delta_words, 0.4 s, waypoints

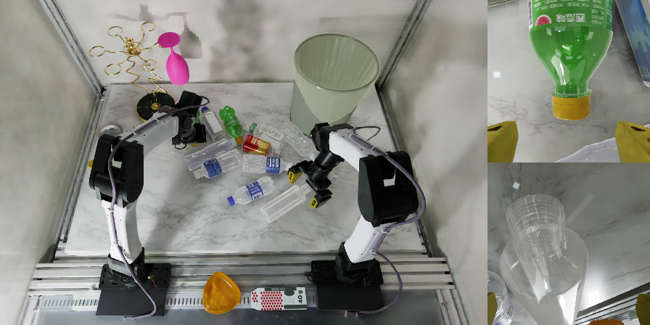R 180 885 400, -34 90 -27, 56 -3 -83, 88. L -189 884 609, -3 92 39, 100 -1 10, 59. Camera 951, 0 87 50, 100 1 0

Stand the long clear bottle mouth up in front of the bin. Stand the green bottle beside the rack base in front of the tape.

R left 10 down 31 away 8 tipaway 2 cw 1 open 1 L left 1 down 27 away 10 tipaway 2 ccw 2 close 1
